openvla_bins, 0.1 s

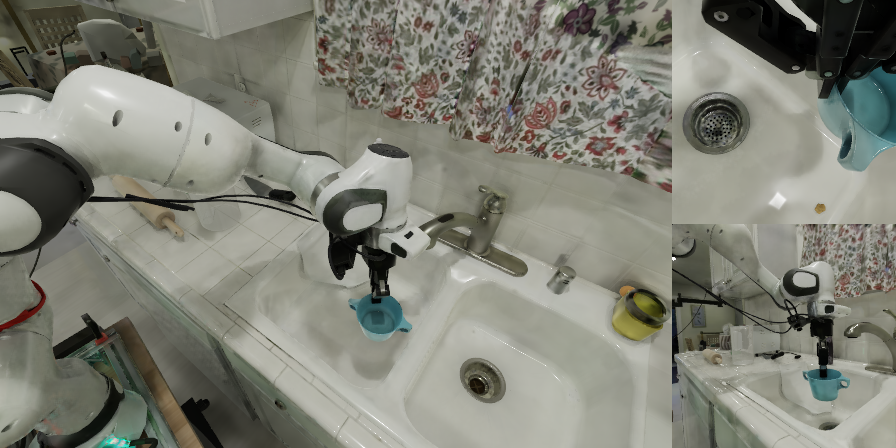R 89 162 738, 2 82 57, 5 57 -82, 4. Camera 687, 0 -71 -70

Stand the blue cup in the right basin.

134 130 123 128 122 122 0
